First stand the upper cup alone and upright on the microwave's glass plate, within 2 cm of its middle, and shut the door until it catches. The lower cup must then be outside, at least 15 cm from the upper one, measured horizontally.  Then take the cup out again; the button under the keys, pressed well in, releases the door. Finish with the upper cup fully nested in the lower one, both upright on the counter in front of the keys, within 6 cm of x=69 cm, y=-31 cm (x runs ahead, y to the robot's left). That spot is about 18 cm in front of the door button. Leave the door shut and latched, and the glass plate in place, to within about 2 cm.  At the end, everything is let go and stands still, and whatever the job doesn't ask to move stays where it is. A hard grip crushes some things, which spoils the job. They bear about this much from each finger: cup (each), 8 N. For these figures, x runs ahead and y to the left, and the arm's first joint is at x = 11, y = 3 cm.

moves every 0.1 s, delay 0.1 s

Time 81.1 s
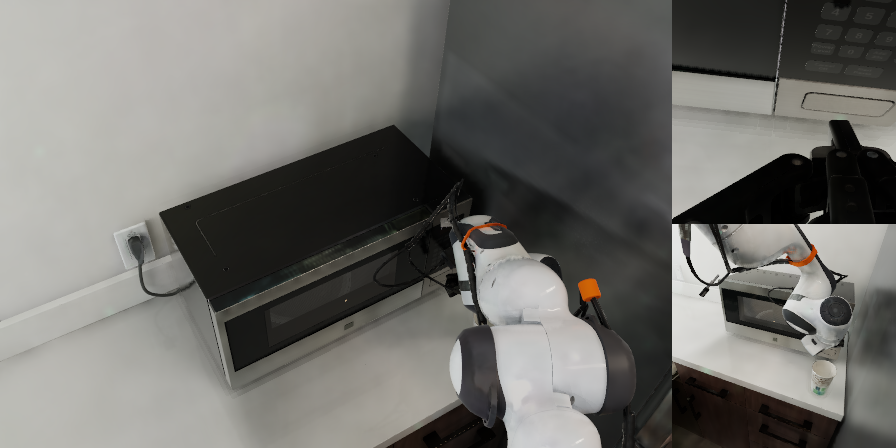C546 R565789479465573558582495556000e562677350

R507523521500508504500
R506519518500507503500
R506517516500506503500
R506515514499505502500
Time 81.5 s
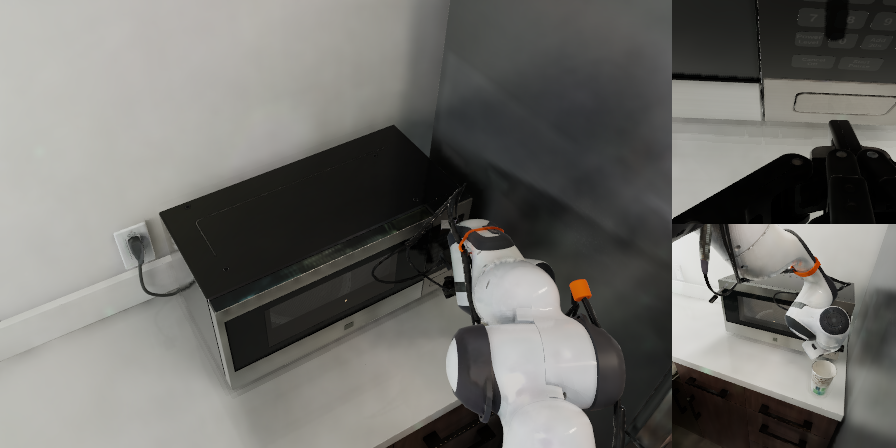C546 R565795483466572560585498552000e563682355

R506514513499505502500
R506514512499505502500
R506515512500505502500
R506513511500505502500
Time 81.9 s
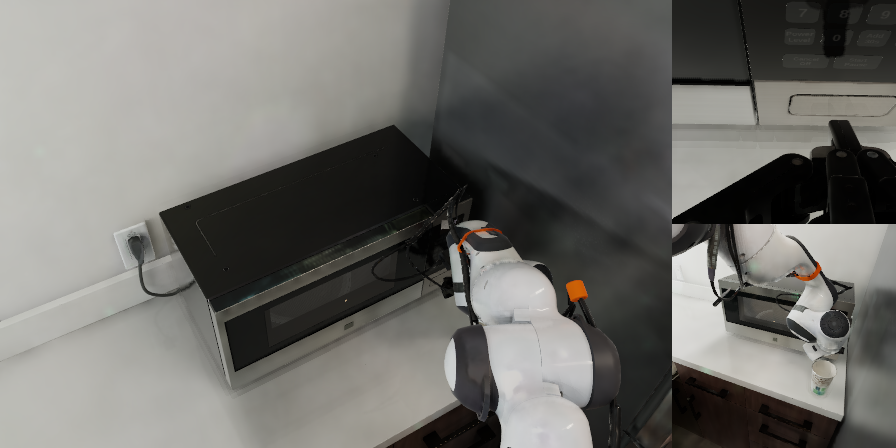C546 R565798484466572560587499550000e563685356

R505510509500504501500
R506507508500503501500
R506505507500503501500
R506505507500503501500
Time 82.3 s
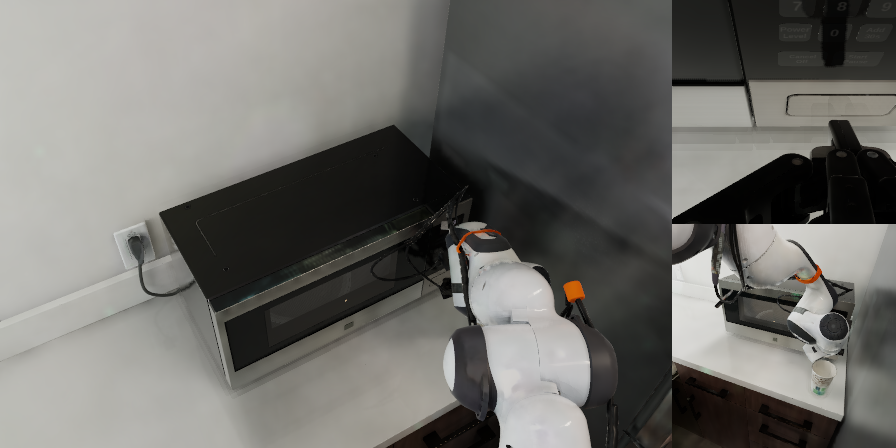C546 R565799485466572560587499549000e563686357

R506505506500503501500
R505506505
R503505504
R501503502
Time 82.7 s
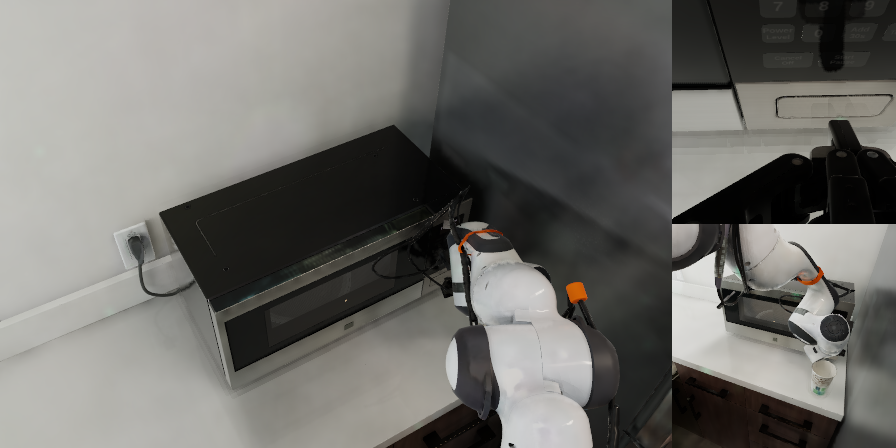C546 R566800486467572561588500547000e564687358

hold
hold
R499498499
hold
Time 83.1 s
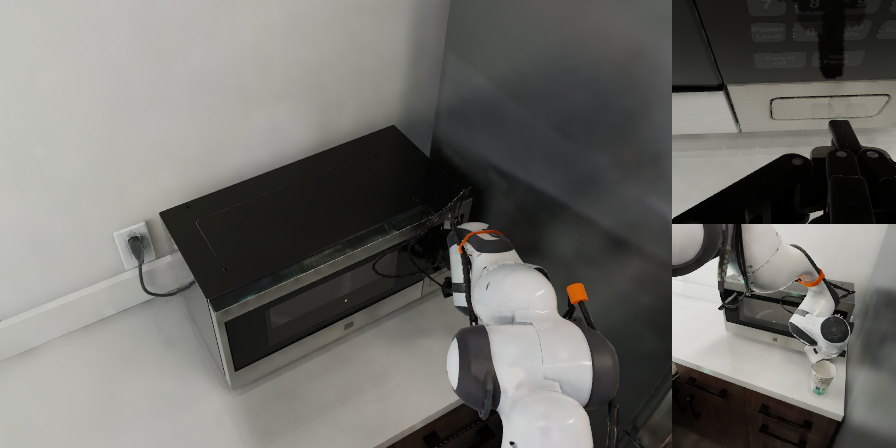C546 R566800487467572562588500547000e564688358

hold
hold
hold
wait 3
R494501508
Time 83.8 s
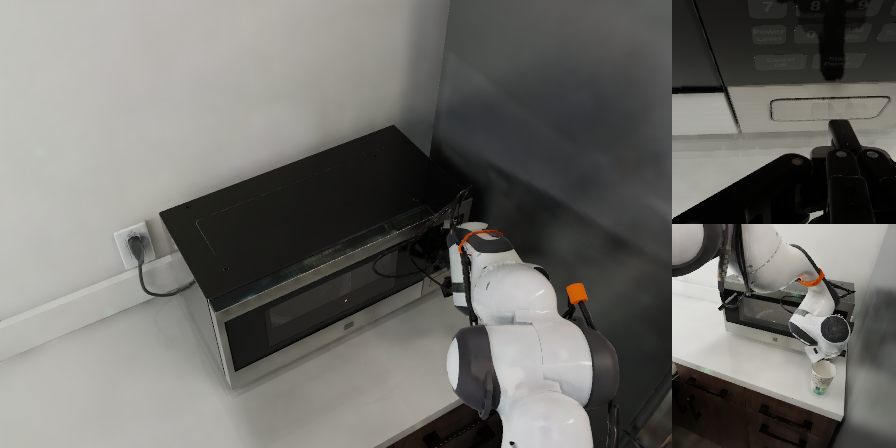C546 R566800487467572561588500547000e564688358

R490503515
R488504518
R488505521
R490506521
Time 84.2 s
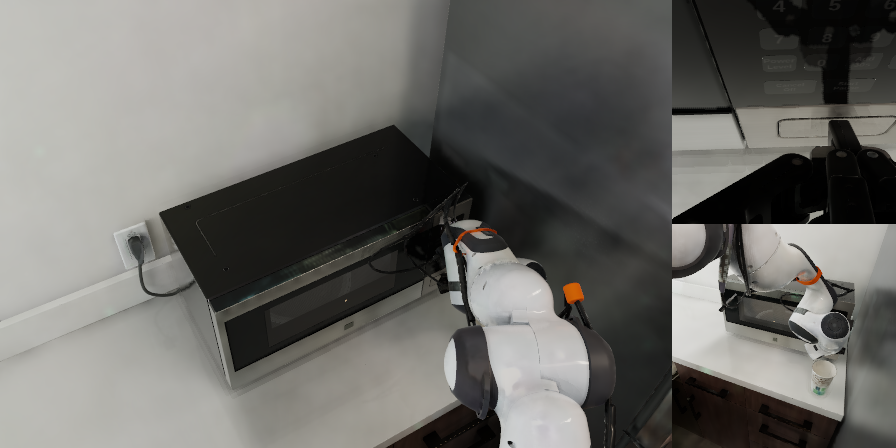C546 R564800489467572561588501547000e563689359

R489504523
R487501526
R484499528
R482498530
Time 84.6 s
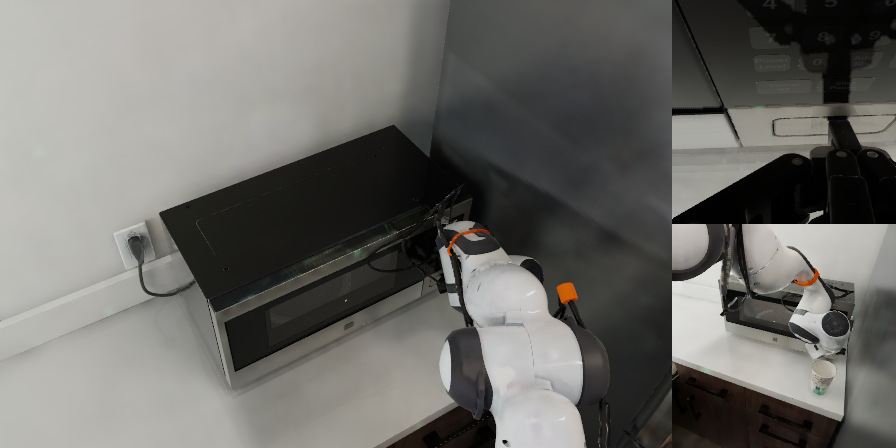C546 R565801490469574559589500546000e562690360

R480497532503499502500
R478496534504499502500
R477495535504499502500
R477495533504499503500
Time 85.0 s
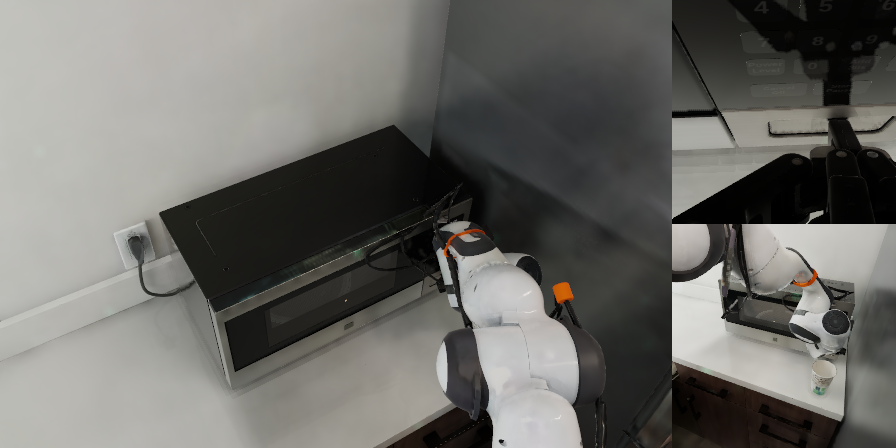C546 R565802491470575559589500546000e561692360

R478495531504499503500
R480494529504498503500
R480491527504498503500
R481490525504498503500
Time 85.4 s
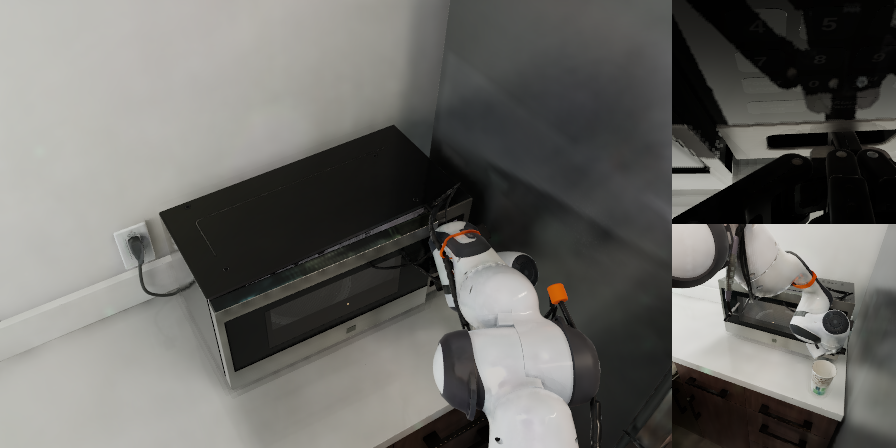C546 R564803492470575559589500546000e560693361

R481488524504498503500
R482487523504498503500
R482486522504499503500
R482486522504499503500
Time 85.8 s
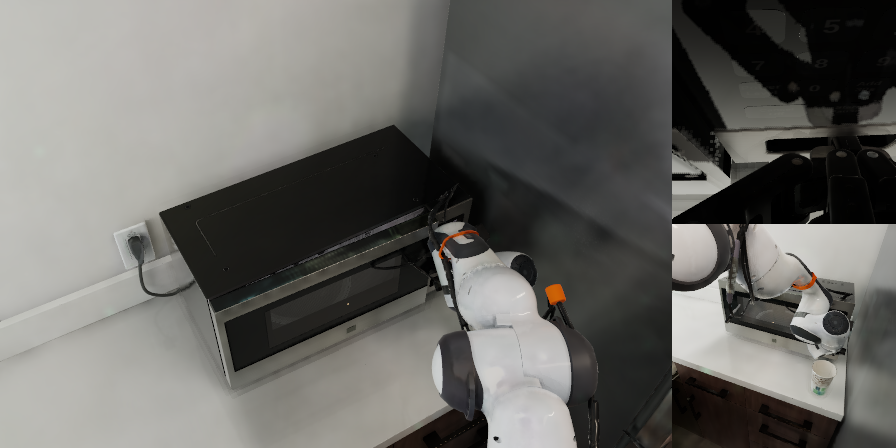C546 R564804493470575559589500546000e560694362

R482486522504499503500
R482486522504499503500
R482486522504499503500
R482486522504499503500
R482486522504499503500
R482486522504499503500
R500500500500500500500
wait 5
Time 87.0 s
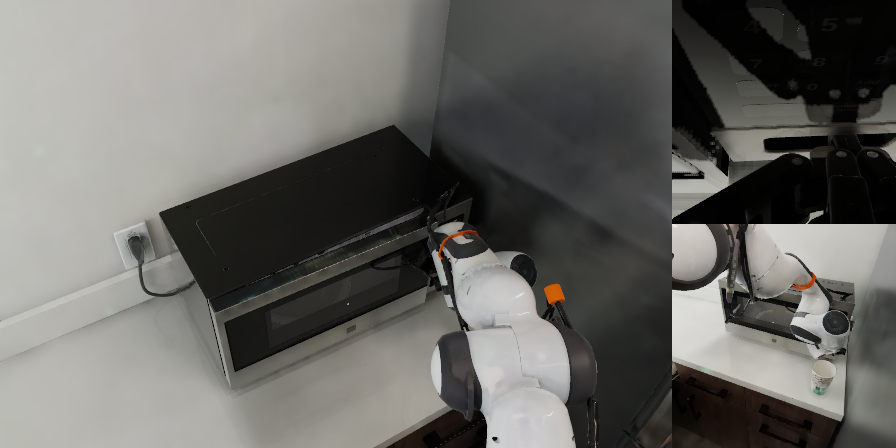C546 R564804493470575559589499546000e560694362

hold
R506487483502499502500
R514473466504498503500
R515456459505491499500
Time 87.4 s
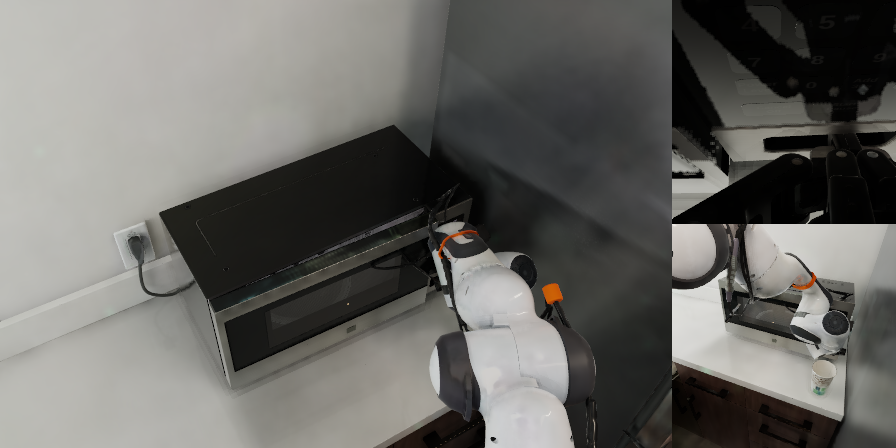C546 R565803492470575560589500545000e560692360

R513439457505484494500
R506430460504479491500
R501430461503476488500
R499437461502475486500
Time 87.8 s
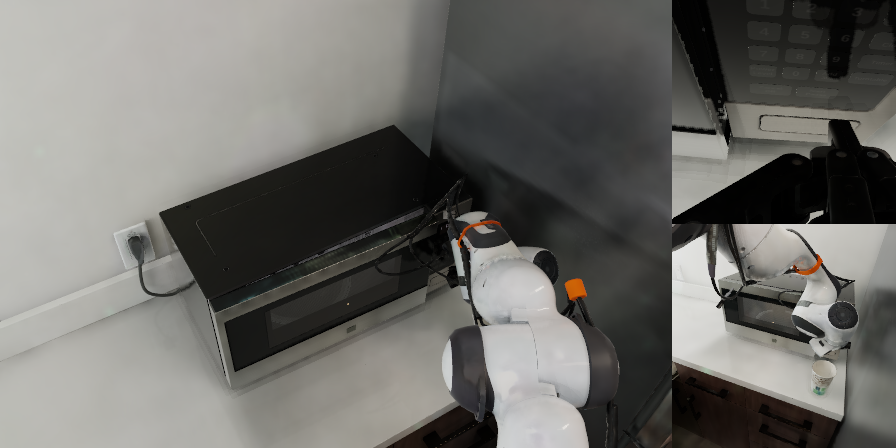C546 R568789487467573560583492556000e562682355

R499443461501475485500
R499447462501475484500
R500448464501475484500
R500449467501475484500
